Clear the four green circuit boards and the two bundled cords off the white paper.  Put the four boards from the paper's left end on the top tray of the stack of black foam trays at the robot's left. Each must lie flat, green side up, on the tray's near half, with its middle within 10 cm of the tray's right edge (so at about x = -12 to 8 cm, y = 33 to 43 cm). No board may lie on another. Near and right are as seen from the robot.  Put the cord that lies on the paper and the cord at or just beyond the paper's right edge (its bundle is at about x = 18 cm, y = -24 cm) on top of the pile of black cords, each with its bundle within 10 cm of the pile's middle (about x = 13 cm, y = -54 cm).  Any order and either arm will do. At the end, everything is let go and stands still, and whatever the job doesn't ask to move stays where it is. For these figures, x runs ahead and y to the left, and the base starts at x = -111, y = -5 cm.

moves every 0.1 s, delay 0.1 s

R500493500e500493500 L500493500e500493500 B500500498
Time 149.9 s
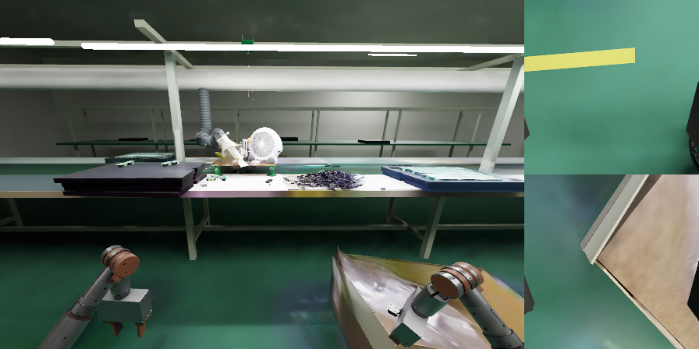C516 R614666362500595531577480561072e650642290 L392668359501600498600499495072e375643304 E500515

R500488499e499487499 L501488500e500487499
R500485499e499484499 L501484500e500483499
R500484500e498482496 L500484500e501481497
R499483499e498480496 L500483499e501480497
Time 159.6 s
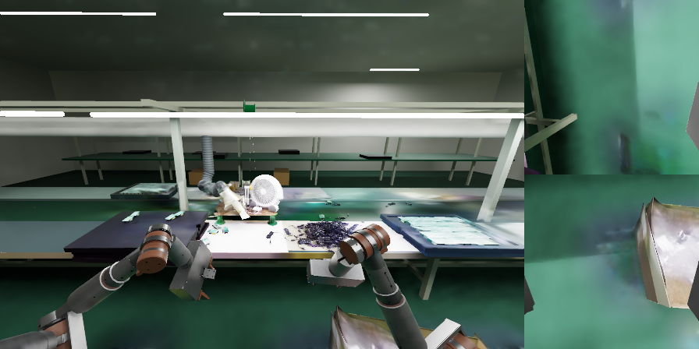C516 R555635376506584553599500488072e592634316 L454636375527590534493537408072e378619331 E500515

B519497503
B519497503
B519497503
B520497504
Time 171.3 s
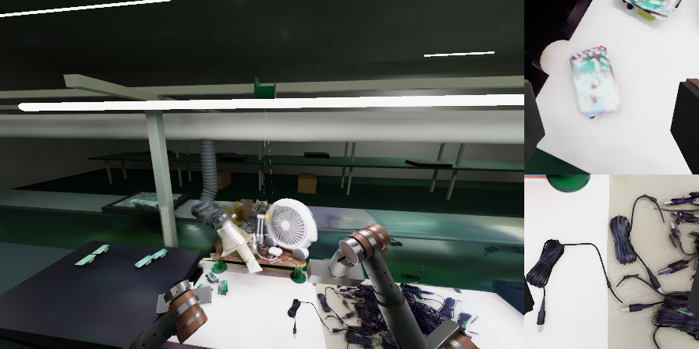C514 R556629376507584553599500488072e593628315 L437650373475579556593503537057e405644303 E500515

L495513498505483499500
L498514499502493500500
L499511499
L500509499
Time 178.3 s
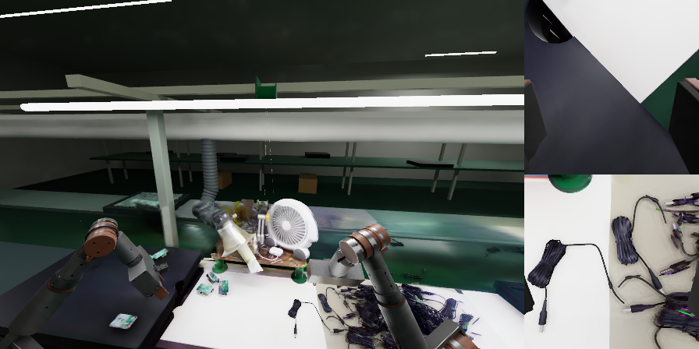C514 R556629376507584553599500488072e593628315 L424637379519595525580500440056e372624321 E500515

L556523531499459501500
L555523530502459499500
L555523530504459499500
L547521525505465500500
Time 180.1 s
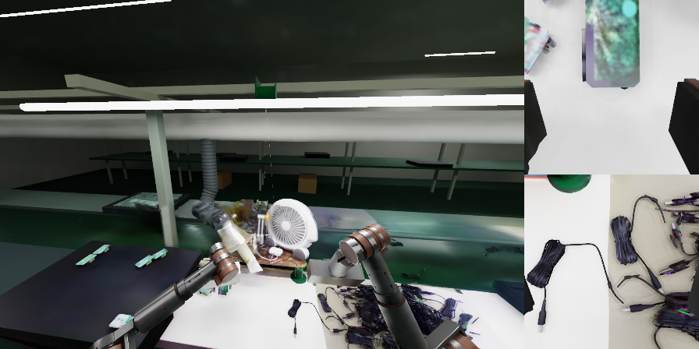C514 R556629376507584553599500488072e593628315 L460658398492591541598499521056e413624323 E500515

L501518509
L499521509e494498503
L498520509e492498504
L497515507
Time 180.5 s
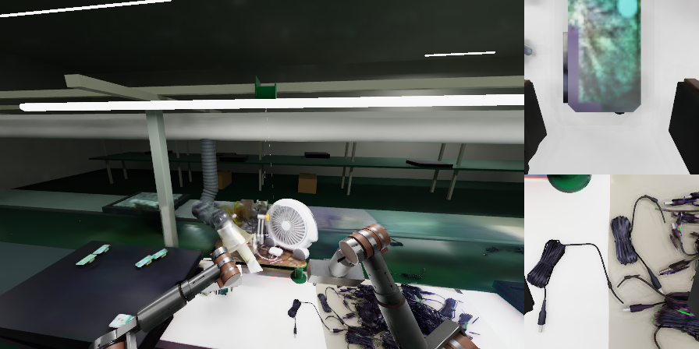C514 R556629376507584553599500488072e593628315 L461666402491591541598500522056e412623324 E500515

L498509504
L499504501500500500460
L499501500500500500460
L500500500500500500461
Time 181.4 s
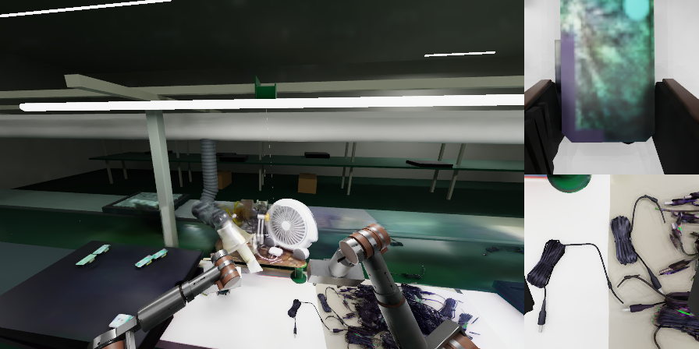C514 R556629376507584553599500488072e593628315 L460667403491591541597500522039e411623324 E500515

L499477487
L498467481
L493463479500506500490
L487461479500511500490
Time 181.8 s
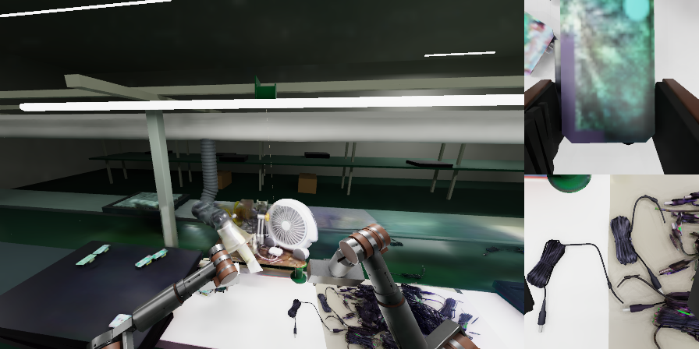C514 R556629376507584553599500488072e593628315 L457652395493591541599500516039e405624325 E500515

L475468485501520500490
L466476491501529499490
L456483495500533500490
L454486497500535500490
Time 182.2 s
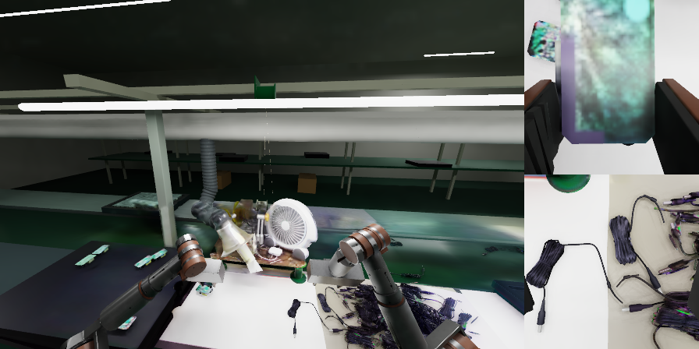C514 R556629376507584553599500488072e593628315 L445643391509591541597500478038e389623325 E500515

L452487498500535500490
L452487498500534500490
L452486498501534500490
L452486498501535500490
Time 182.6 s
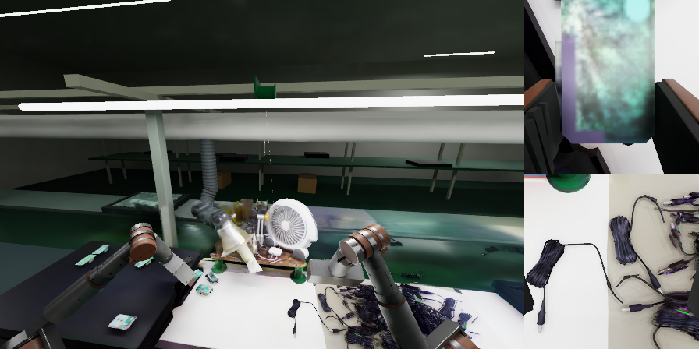C514 R556629376507584553599500488072e593628315 L427638390530590531571500430038e362617323 E500515

L452486497500535501490
L452485498500534500490
L454486498500534500490
L454488498500534500490
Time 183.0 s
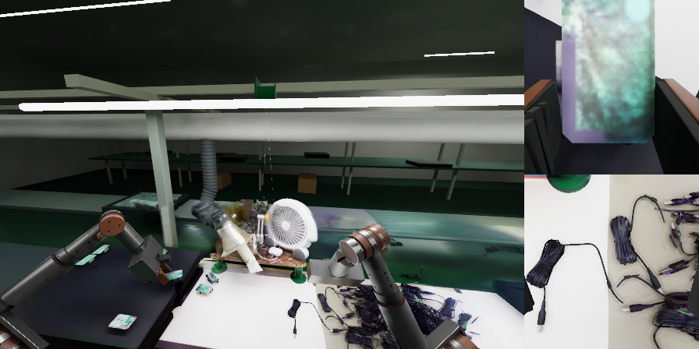C514 R556629376507584553599500488072e593628315 L405633388541591507516501401038e346605321 E500515

L463500499500528500490
L471510499500521500490
L483519499499512500490
L493523500499505500490
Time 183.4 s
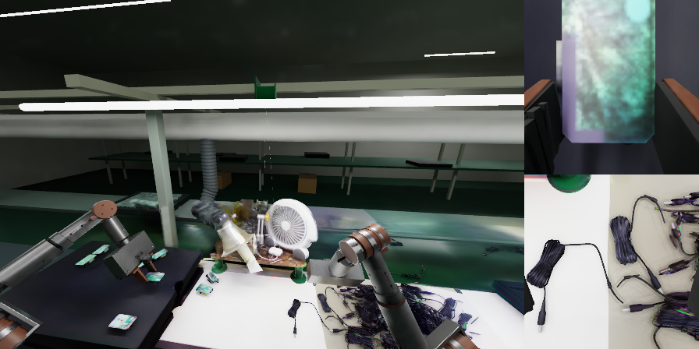C514 R556629376507584553599500488072e593628315 L394636388542591497491501400038e342599322 E500515

L498519499
L499513499
L500506500
hold
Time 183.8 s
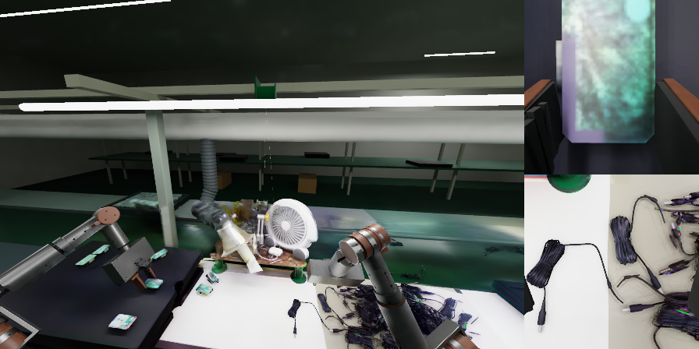C514 R556629376507584553599500488072e593628315 L393642388542591496489501401038e342601321 E500515

hold
hold
L500500500500500500514
L500500500500500500511
L500500500500500500507
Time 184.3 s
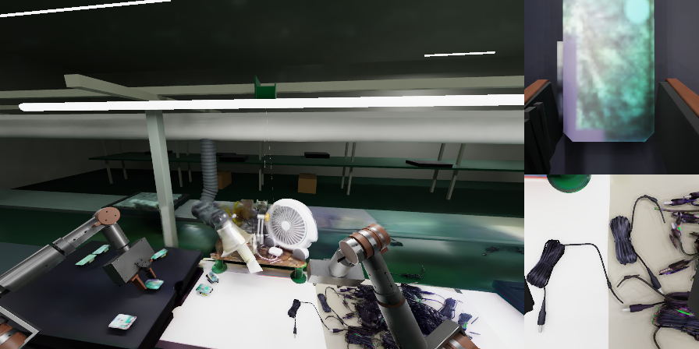C514 R556629376507584553599500488072e593628315 L393642388542591496489501401051e343601321 E500515

hold
hold
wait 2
L500492500
L500485500
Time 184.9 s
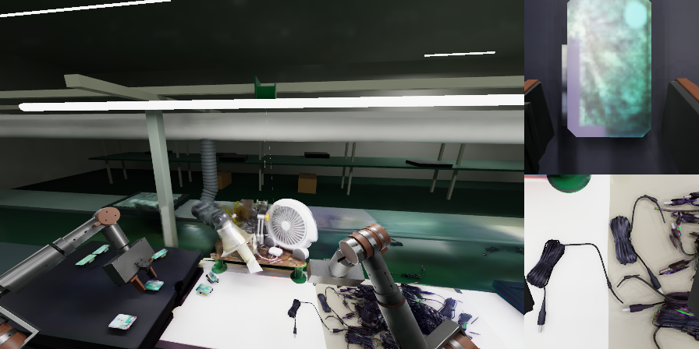C514 R556629376507584553599500488072e593628315 L393642388541591495489500401049e343600322 E500515

L503475501
L506467502501501502500
L525478507502504508500
L542491511502507512500
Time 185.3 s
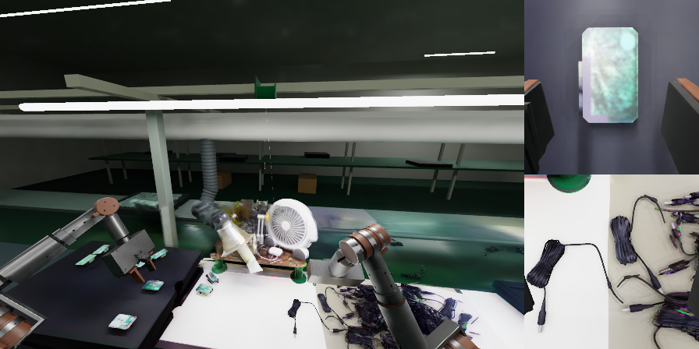C514 R556629376507584553599500488072e593628316 L397632389536593496487501401049e348596327 E500515

L555504514503509514500
L559512515503509516500
L560519516503510517500
L559522519504510516500
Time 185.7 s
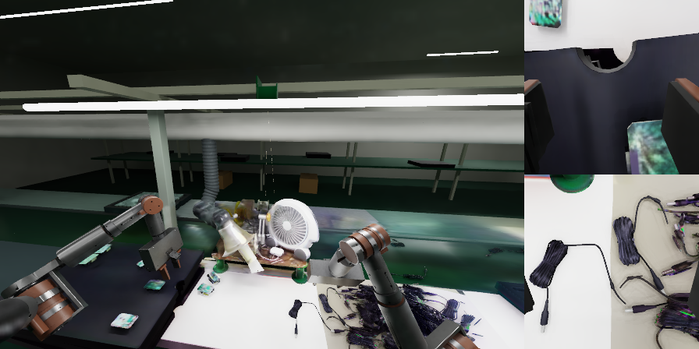C514 R556629376507584553599500488072e593628315 L421637395513599496474500403049e369592338 E500515

L545528521504507512500
L531532522503505508500e550503506
L516532519501502504500e536505502
L507531517
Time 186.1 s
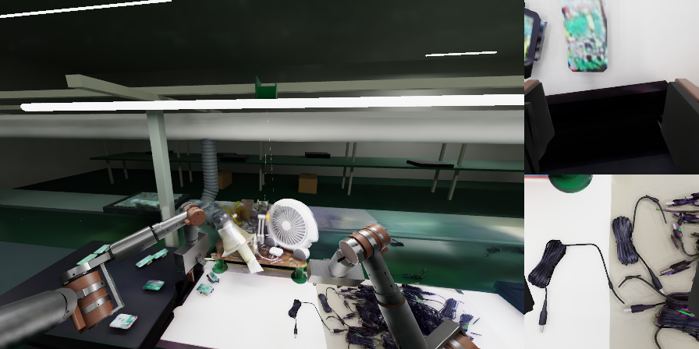C514 R556629376507584553599500488072e593628315 L436651405501600500466501406049e390591342 E500515

L501522512
L501512506
L500505503
hold
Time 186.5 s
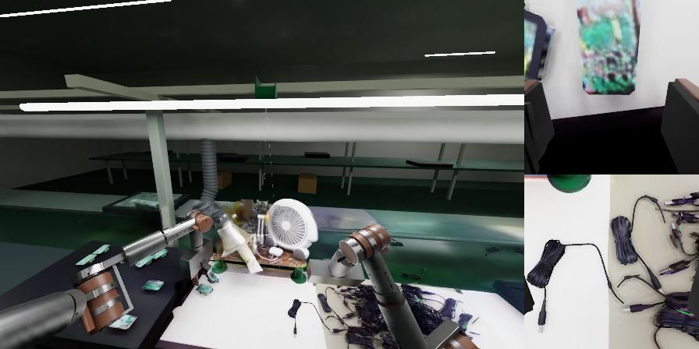C514 R556629376507584553599500488072e593628315 L435657407501600500467500406049e394592342 E500515

hold
hold
L500503500
L500506500499501500500
L501513500499502500500
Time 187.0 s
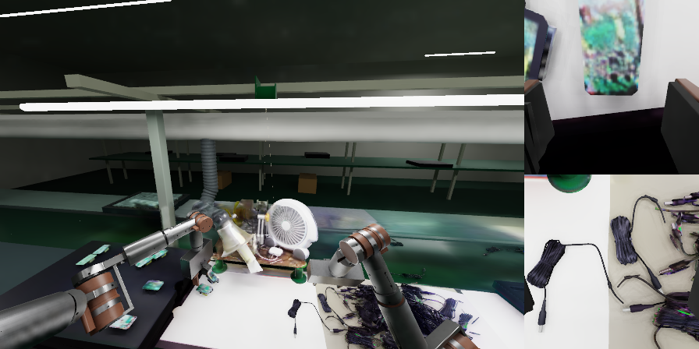C514 R556629376507584553599500488072e593628315 L435658408500600500466500406049e395592342 E500515

L501519500
L500522499
L499523499
L500516500
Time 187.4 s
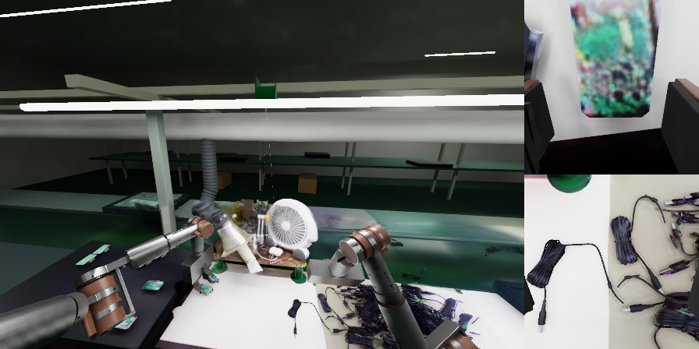C514 R556629376507584553599500488072e593628315 L436666408501600500465500406049e396594341 E500515

L500510499
L500504499500501500460
L500501500500501500460
L500500500500500500462e503504498
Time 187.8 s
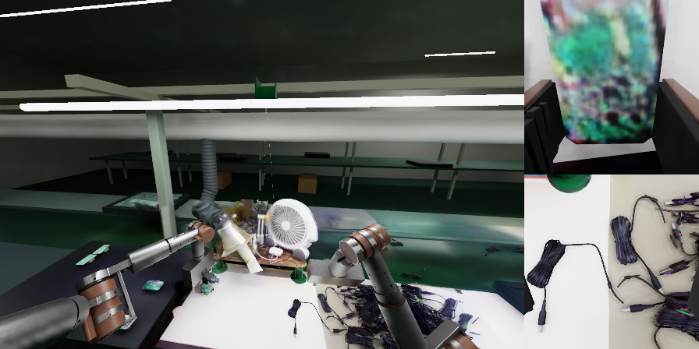C514 R556629376507584553599500488072e593628315 L436668408501600500465500407038e397596341 E500515

L500500500500500500462e503504498
L501500500500500499462
hold
hold
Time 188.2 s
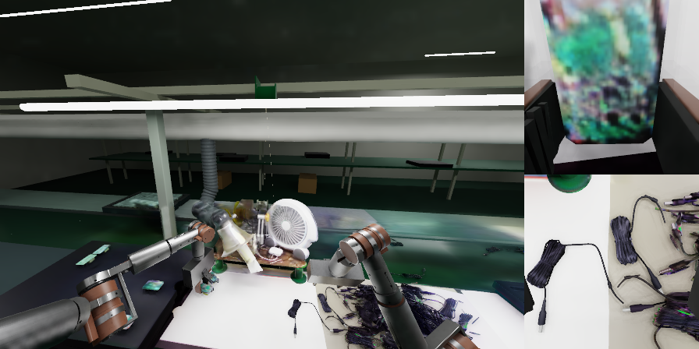C514 R556629376507584553599500488072e593628315 L436668408501600500464500407038e397597340 E500515

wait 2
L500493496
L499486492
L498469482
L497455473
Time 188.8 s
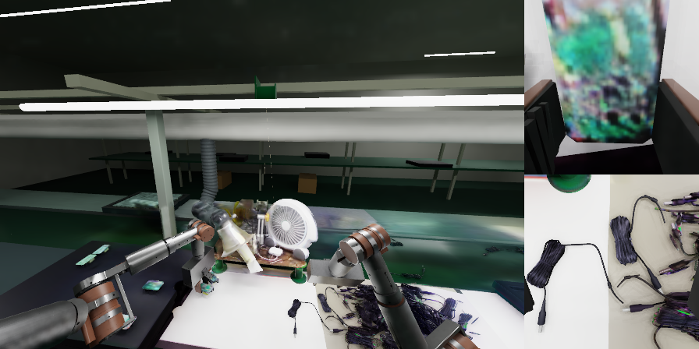C514 R556629376507584553599500488072e593628315 L436661403501600499464500407016e393598340 E500515

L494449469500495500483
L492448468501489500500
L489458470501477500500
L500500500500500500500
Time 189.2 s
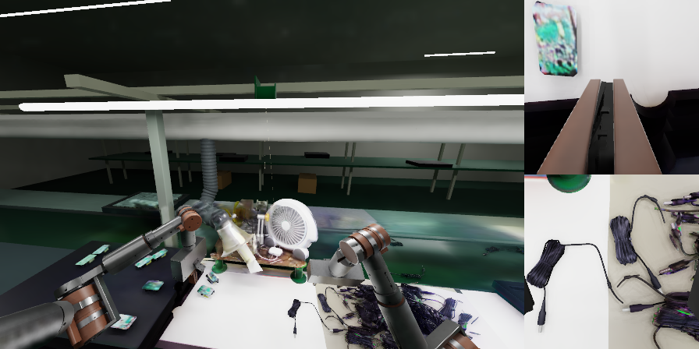C514 R556629376507584553599500488072e593628315 L433641390500600500484500401000e385599339 E500515

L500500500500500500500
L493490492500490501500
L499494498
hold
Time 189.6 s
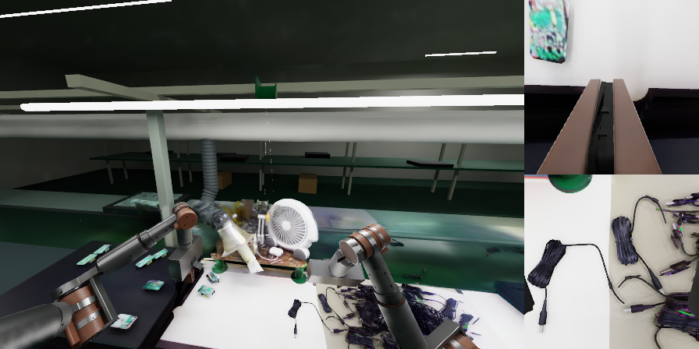C514 R556629376507584553599500488072e593628315 L433641390500600500484500401000e384599339 E500515

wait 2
L503505507499503498540
L505510515499506495540
L508517526498510492536
L511523534498513490513
